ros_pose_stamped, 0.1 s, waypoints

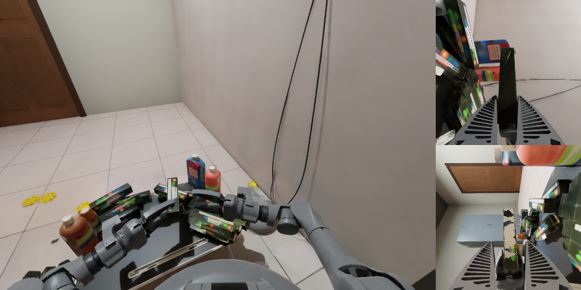R 497 112 170, 26 97 0, 0 0 -100, 64. L 462 204 166, 74 -67 -3, -3 -7 100, 39. Base. Camera 37 27 713, 84 0 -54, 0 -100 0
right_pose: {position: {x: 0.4975, y: 0.1118, z: 0.1698}, orientation: {x: -0.701, y: 0.092, z: -0.091, w: 0.701}}
right_gripper: {position: 0.0638}
left_pose: {position: {x: 0.4621, y: 0.2039, z: 0.1665}, orientation: {x: 0.666, y: 0.265, z: 0.304, w: 0.627}}
left_gripper: {position: 0.0388}
base: {forward: 0.0000, left: 0.0000, turn_left: 0.000}

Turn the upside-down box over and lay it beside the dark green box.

right_pose: {position: {x: 0.4976, y: 0.1118, z: 0.1699}, orientation: {x: -0.703, y: 0.091, z: -0.094, w: 0.699}}
right_gripper: {position: 0.0650}
left_pose: {position: {x: 0.4655, y: 0.1960, z: 0.1685}, orientation: {x: 0.643, y: 0.296, z: 0.298, w: 0.640}}
left_gripper: {position: 0.0347}
base: {forward: -0.0009, left: 0.0000, turn_left: 0.001}
